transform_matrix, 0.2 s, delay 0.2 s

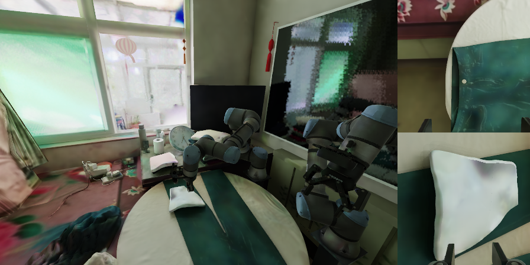R 647 -135 188, -6 -42 -91, -10 -90 42, 40. L 370 356 419, 48 0 -88, -1 -100 0, 88. Camera 840 580 792, -32 -88 -35, -94 34 0
right matrix: 0.993 -0.100 -0.056 0.647 -0.114 -0.903 -0.415 -0.135 -0.009 0.419 -0.908 0.188; gripper: 0.040
left matrix: 0.878 -0.006 0.478 0.370 -0.008 -1.000 0.001 0.356 0.478 -0.005 -0.878 0.419; gripper: 0.088

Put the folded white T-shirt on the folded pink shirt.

right matrix: 0.994 -0.095 -0.045 0.638 -0.106 -0.901 -0.420 -0.063 -0.001 0.422 -0.906 0.171; gripper: 0.052
